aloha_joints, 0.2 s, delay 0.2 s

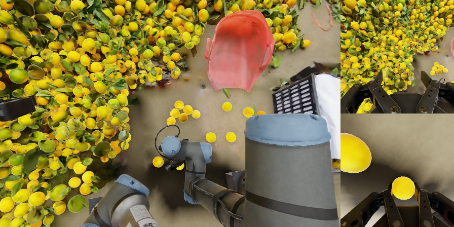R joints -15 -126 -136 -23 107 45, 136 -17 34, -35 -18 -92, 45 -89 0, 49. L joints -46 -55 -110 -84 70 41, 380 378 606, 49 -2 -87, -2 -100 0, 88. Camera 239 94 958, 20 -11 -97, -16 -98 8
[-0.797, -0.954, -1.916, -1.475, 1.214, 0.716, 1.00, -0.262, -2.204, -2.379, -0.404, 1.868, 0.787, 0.56]

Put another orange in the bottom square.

[-0.797, -0.954, -1.916, -1.475, 1.214, 0.716, 1.00, -0.292, -2.078, -2.355, -0.552, 1.858, 0.763, 0.11]
